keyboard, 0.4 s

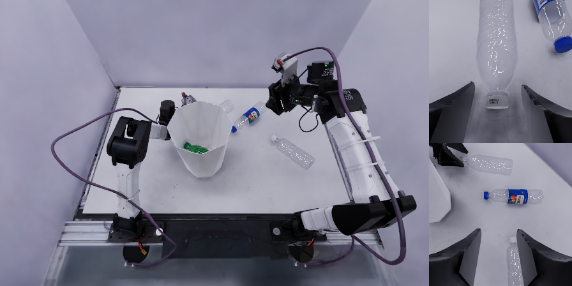R 195 512 476, -50 54 68, 75 -12 65, 48. L -69 797 617, 80 27 53, 58 -16 -80, 62. Camera 854, 0 86 51, 100 0 0

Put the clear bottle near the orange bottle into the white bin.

R> d1 f1 L> d2 f9
